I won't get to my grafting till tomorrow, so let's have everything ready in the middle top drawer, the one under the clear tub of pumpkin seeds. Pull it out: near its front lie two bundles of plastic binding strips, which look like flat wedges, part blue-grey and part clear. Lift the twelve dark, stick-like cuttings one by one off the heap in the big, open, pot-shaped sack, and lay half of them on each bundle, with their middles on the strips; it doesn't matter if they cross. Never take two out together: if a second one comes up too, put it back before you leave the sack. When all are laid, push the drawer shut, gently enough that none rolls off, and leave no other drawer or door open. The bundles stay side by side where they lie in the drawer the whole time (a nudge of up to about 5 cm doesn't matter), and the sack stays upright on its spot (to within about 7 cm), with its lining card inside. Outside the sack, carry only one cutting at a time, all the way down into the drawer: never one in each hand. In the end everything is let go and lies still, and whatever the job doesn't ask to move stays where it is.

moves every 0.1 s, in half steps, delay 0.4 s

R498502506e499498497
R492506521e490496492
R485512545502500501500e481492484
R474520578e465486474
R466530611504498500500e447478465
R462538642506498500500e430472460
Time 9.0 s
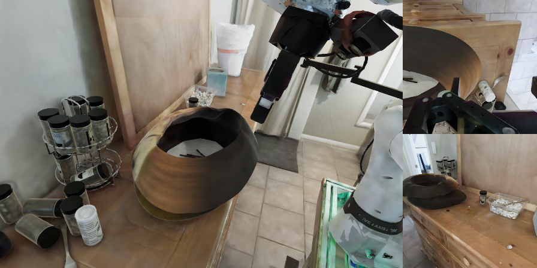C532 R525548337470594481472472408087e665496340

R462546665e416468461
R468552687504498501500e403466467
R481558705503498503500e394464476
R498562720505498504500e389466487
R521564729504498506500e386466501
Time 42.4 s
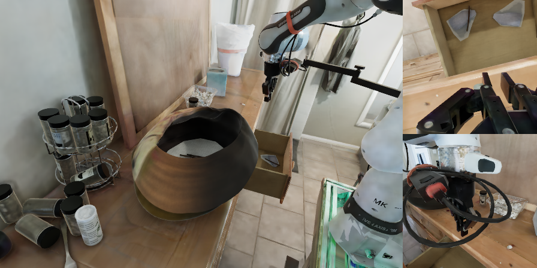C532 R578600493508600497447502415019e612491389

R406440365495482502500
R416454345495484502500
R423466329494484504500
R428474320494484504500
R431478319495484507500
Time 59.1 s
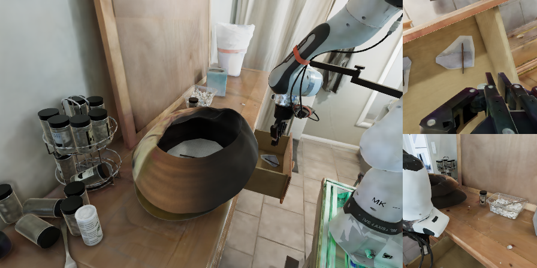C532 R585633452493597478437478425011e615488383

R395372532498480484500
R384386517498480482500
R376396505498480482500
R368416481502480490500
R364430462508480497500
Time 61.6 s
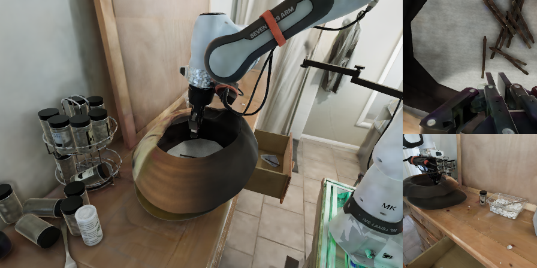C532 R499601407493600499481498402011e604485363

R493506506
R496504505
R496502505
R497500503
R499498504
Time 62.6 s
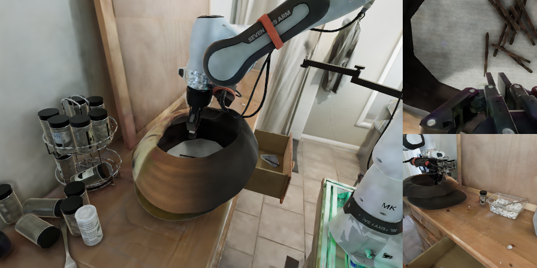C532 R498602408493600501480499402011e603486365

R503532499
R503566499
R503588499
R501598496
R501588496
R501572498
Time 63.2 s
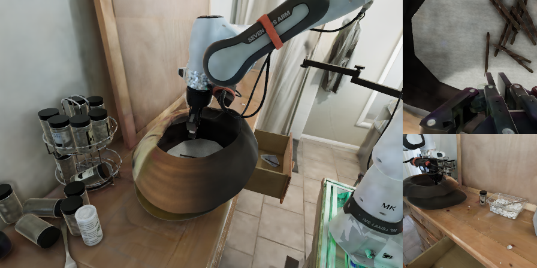C532 R498603408493600501480500402011e602486366

R502552501
R503536503
R505520504
R505512504
R507506503
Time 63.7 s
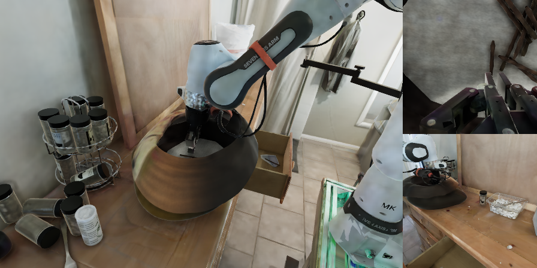C532 R497618407494600500480499402011e597489373

R507504503
R507504503
R507504503
R506504500
R505502498
R503500497
R503498499
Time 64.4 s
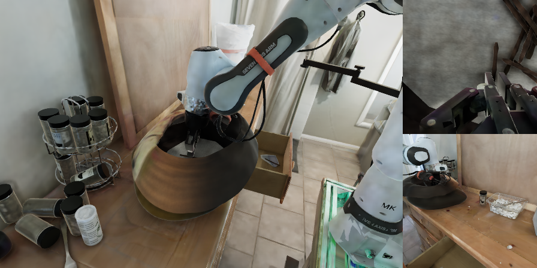C532 R497621408493600500480498402011e595490376

R502496501
R502494501
R502494501
R502496501
R503498499
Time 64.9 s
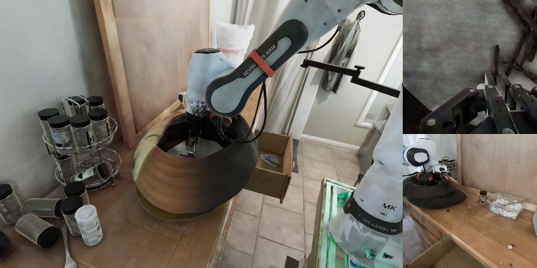C532 R498622407493600500480499402011e595490375

R503500499
hold
hold
hold
hold
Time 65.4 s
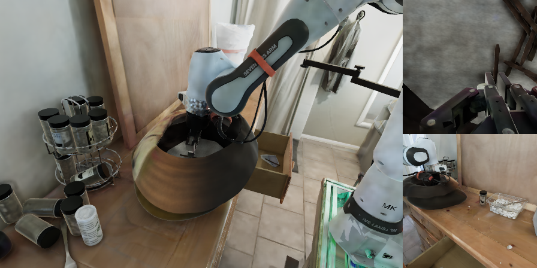C532 R498622408493600501480499402011e596490375

R500508500
R500518500
R500524500
R497526501
R494524500
R492520499
R491518501
R491516501
R489514500497502501488
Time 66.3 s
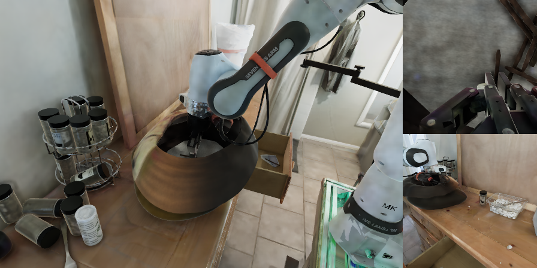C532 R499623408494600502480500402011e595490375

R489514500497502501488
R492514499498502499491
R493514502498500499495
R494512500498500499495
R494512500497500501495
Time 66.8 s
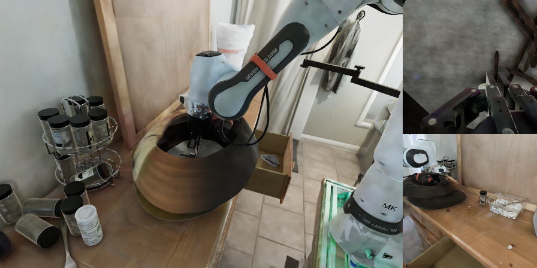C532 R499624408493600502479500402007e595490375

R494512500
R494512500
R494514500
R494514500
R494496500
R494480500
R494462500
R496446499
R501414498
R508388495
R519364490498496495495
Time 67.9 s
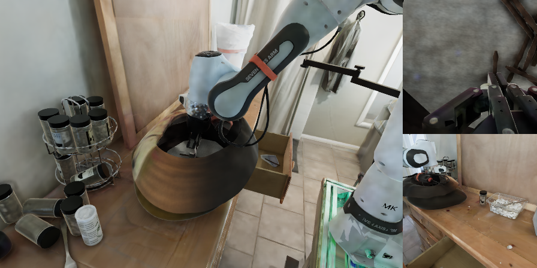C532 R498623408493600502479501402005e595490375

R528352487498494495495
R534372485500494496495
R534396485499494497495
R530434484497494497495
R525462484495494496495
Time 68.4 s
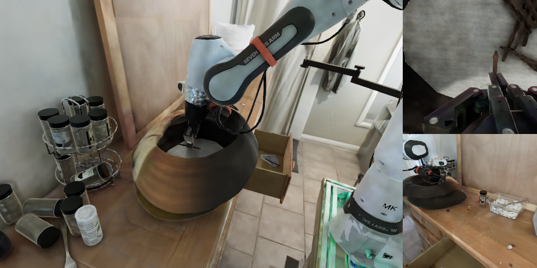C532 R496611409492600502477500403004e599488370

R523478485495494496495
R520486486495494496495
R518486486495494496495
R518486486495494496495
R515484489497496497495
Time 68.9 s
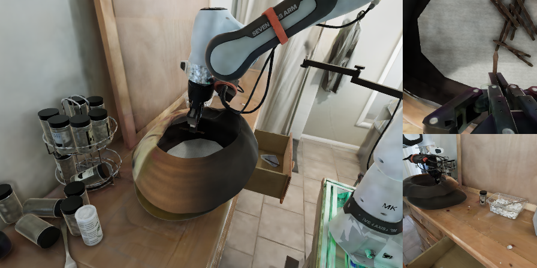C532 R498598409492600503477501403004e605485361

R511484494
R506488496
R503496499
hold
R500504500
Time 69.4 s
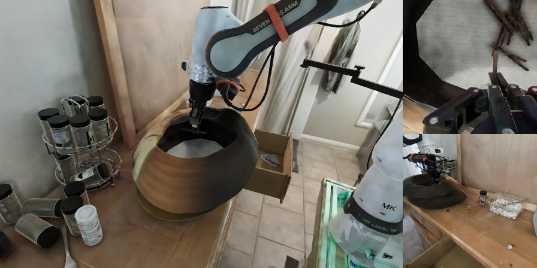C532 R500597407493600501478499402004e605485361

R499506502
R499504502
R497504501
R497502501
R496502500
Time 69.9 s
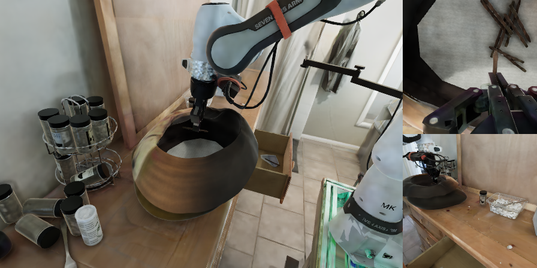C532 R500595407494600501479500402004e606484359

R496502500
R496502500
R499476504
R500452506
R518408520
R536370533
R574376565499506502495
R603394589499512504495
R629442606496514505495
R639480612496516505495
R643508611494516504495
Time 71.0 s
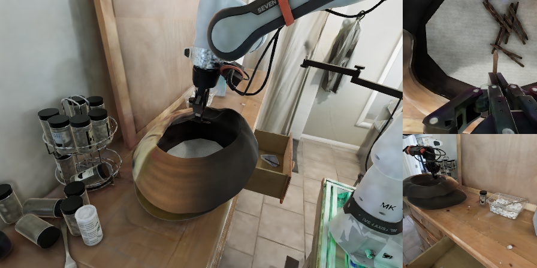C532 R502585410493600500478499402004e609484356

R642518609494516504495
R639522605496516505495
R636524604498516506495
R634538597497518507495
R631552594499518508495
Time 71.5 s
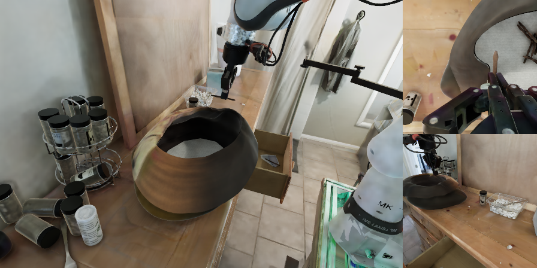C532 R525576432490600499469496405004e616483350

R627576581500520504495
R623598571501522498495
R612622550501522492495
R606638537502520488495
R597652520502520484495
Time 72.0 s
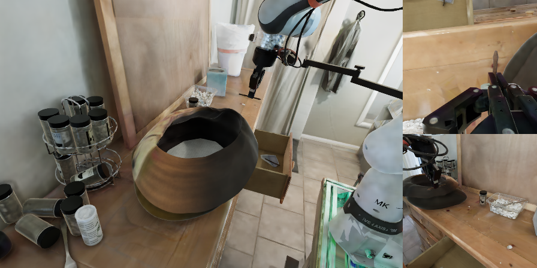C532 R552583451488599497458492410004e618482353

R589660509503520482495
R576668504503522482495
R565672504505522482495
R550678504504518489495
R538684506503512493495
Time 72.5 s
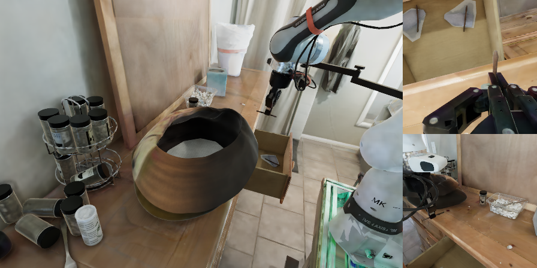C532 R574606458492600497446493416004e617483362

R527688508501508496495
R518692509
R506694511
R499694514
R491678518
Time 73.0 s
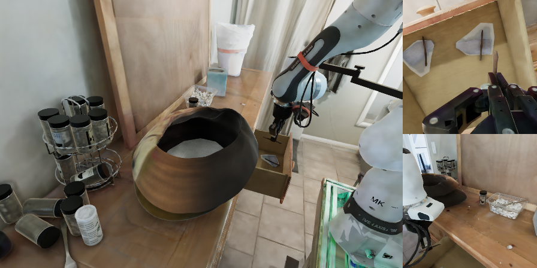C532 R586637457499600499438499421004e615488381

R488664521
R488632521
R489604522
R492576521
R495554519
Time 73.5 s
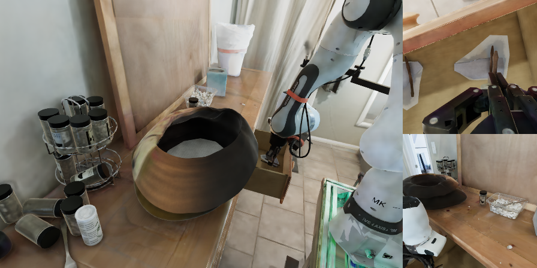C532 R589668455499600498437498422004e610504407

R495534518
R496520516
R497512514
R498508512
R498506510
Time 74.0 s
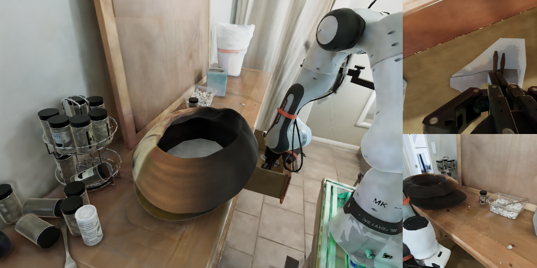C532 R588685456499600497437497422004e605517419

R498506506
R497506503
R499504502
hold
hold
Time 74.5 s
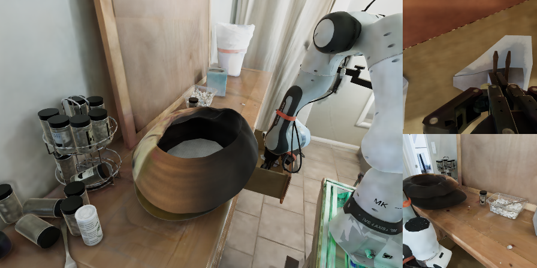C532 R587686458500600498437499423004e604519419

hold
hold
hold
hold
R501498498499500502514
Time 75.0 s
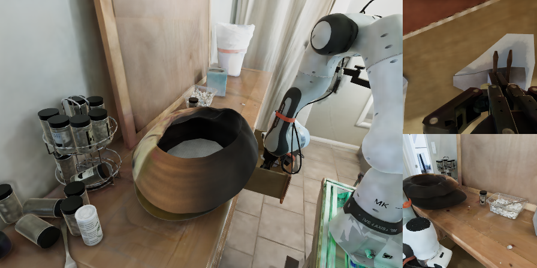C532 R587687458500600499437500423004e603520420

R501498498499500502508
R501498498499500502507
hold
hold
hold
R497498497
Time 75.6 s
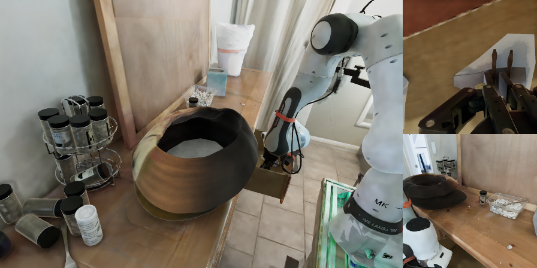C532 R587687458500600499437500423013e603520420

R497498497
hold
hold
hold
R501474498
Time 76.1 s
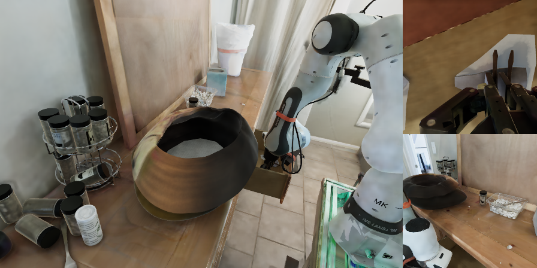C532 R588687458500600499436499423012e604520420

R501450498
R501402498
R503360497
R507324492
R511302487
R512292481
R508292475
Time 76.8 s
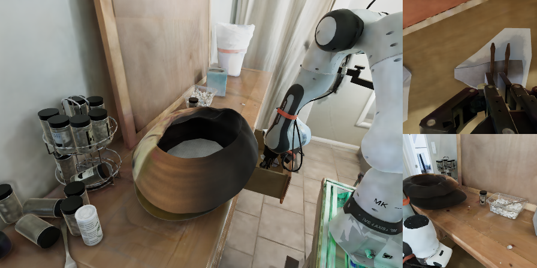C532 R586682459498600501436499423012e606515416

R497298473
R484304475
R466310476495492496500
R452316481494484493500
R432324488492472488500
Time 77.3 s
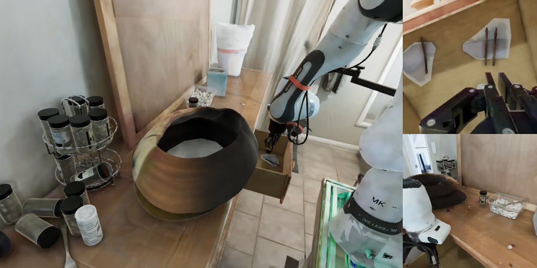C532 R586649462499600501436500423012e613495395

R412332496489464485500
R392344497488456482500
R380354499486452480500
R372370481486450480500
R368380464485448479500
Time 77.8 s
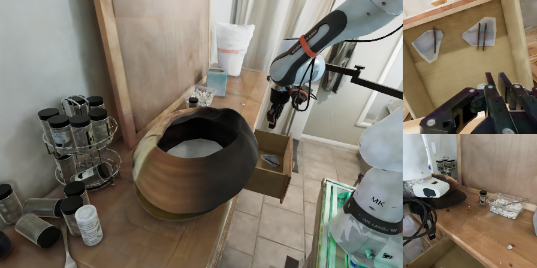C532 R580616461504600500443503418012e616484370

R367400433487448484500
R367418412488450491500
R376440388491452496500
R388452369491454501500
R399462351490456503500
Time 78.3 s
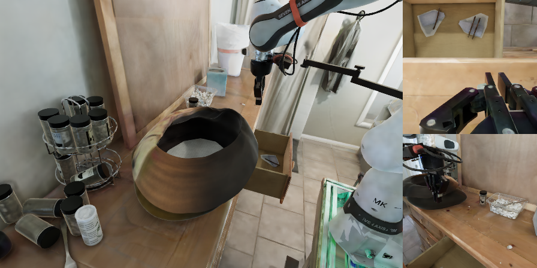C532 R559590457517599500471504404012e613483364

R406466337492458503500
R414472329492460503500
R420476325492460503500
R422480324492460503500
R423480327492460503500
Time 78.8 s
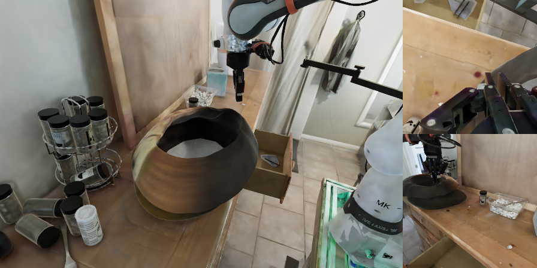C532 R535581438518598503501503400012e611483359

R426502332492458503500
R426522336492456503500
R442566368492468503500
R450600397492482503500
R465614435490492503500
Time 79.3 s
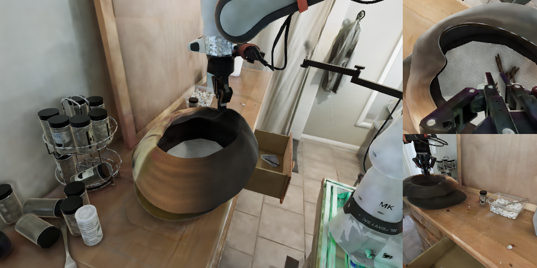C532 R518579408515599507526502404012e612483350

R473616459491500501500
R477590476493502502500
R478566481495504502500
R479536483
R482514485
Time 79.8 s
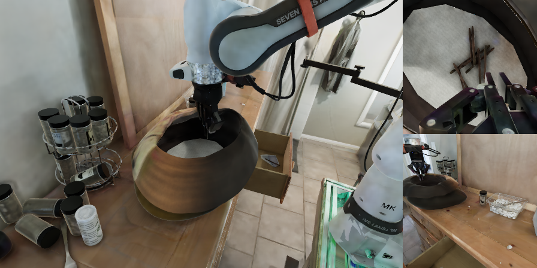C532 R510591388514599508543501410012e610484349

R484502485
R486498486
R486498486
R486498486
R488498487
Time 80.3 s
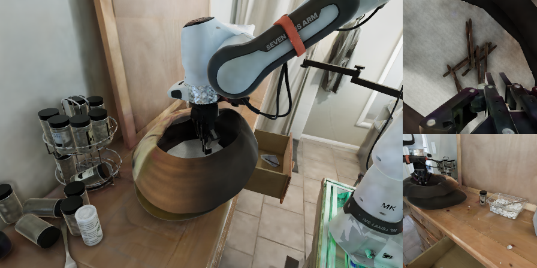C532 R509602388514599505543499410012e606484355

R491498490
R493498495
R494498500
hold
hold
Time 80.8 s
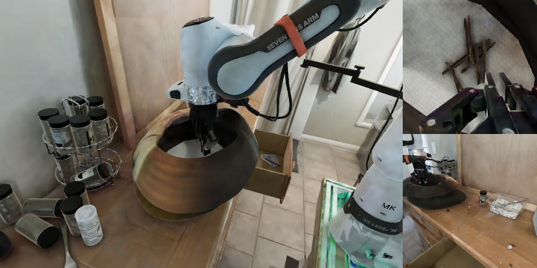C532 R508602386513599506542500409012e606484355

hold
hold
hold
hold
hold
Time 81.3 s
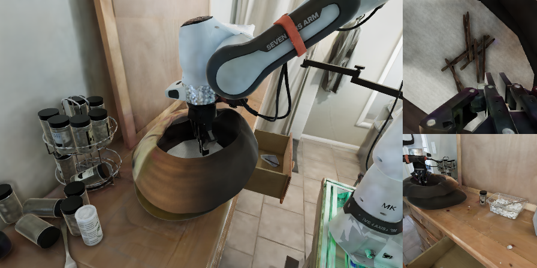C532 R507602385512599505542500409012e605484355

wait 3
R504500523492494516500
R505502547483490532500
R508514552484488537500
R517524551488490530500
R518544531497492520500
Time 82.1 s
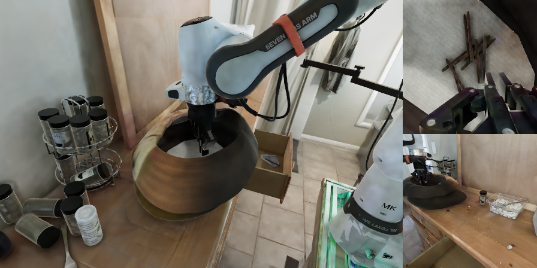C532 R507602386512599505541499409012e605484356

R513560510499494513500
R509562499501496509500
R505562498500496506500
R502554501500496504500
R499546502
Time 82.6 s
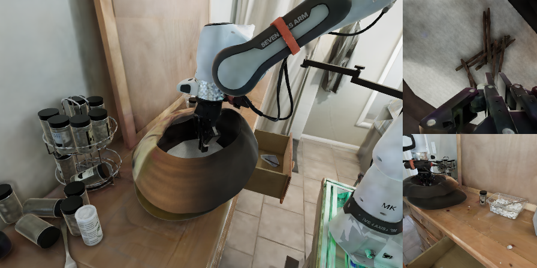C532 R507606394497600496545498411012e607484357

R499536504
R499530504
R500526504
R502524505
R502518505
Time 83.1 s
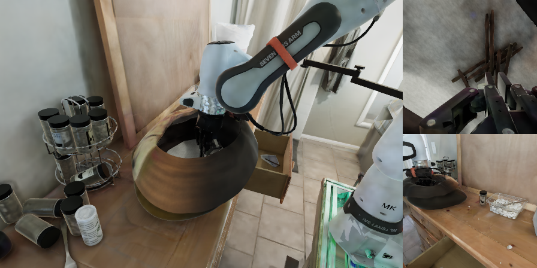C532 R508616393496600496547498412012e604485361

R502512505
R502508505
R504506506
R504506506502502505487
R504506506501502503487
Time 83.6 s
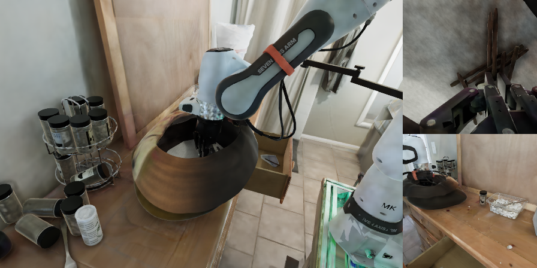C532 R507619393496600495548498412012e602486364

R506506502501502503491
R506504500500500500495
R506504500500500500495
R506504500500500500495
R506504500
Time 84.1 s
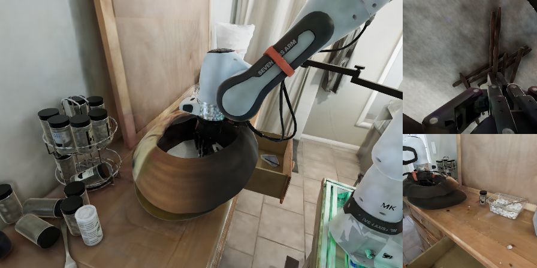C532 R507620393495600496547499412005e602486364

R506504500
R506504500
R506504500
R506486500
R506466500
R506444500
R507424498
R506392490
R503364482
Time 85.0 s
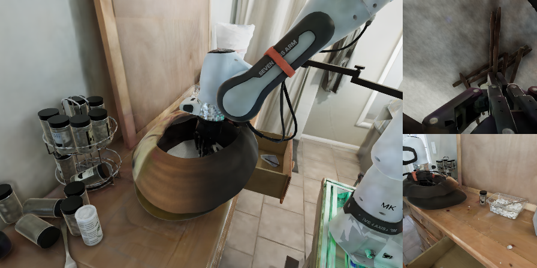C532 R507620394494600497546500411005e602485363

R500368477499494497495
R501384470498494499495
R503422471496494499495
R505452472494494498495
R501472475493492497495
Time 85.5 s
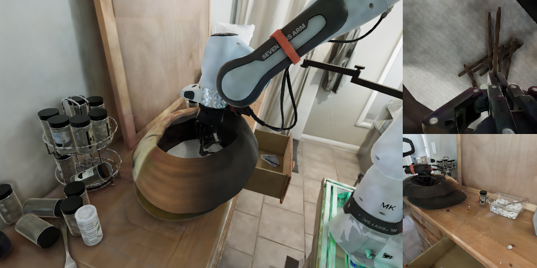C532 R507608395494600498544501410005e607484356

R499480476492492499495
R499480476492492499495
R498480478492494499495
R499480480494494500495
R499482487
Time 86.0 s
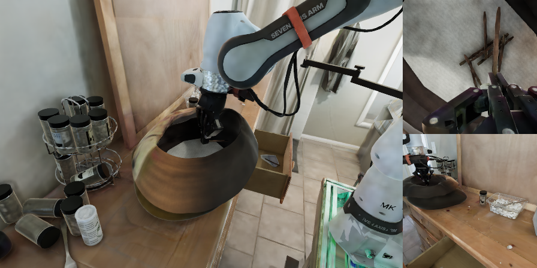C532 R507598394494600500544503410005e611483349

R500488494
R502494501
R503500503
R503504503
R501504503
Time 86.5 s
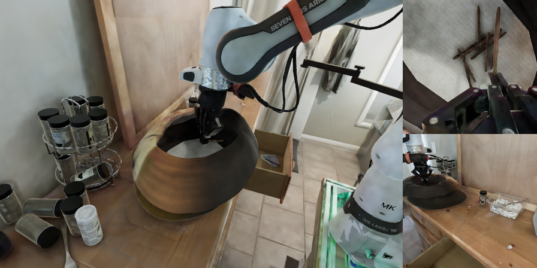C532 R507596391494600497547500412005e612483348

R500504500
R501504498
R501504498
R500504500
R500504500
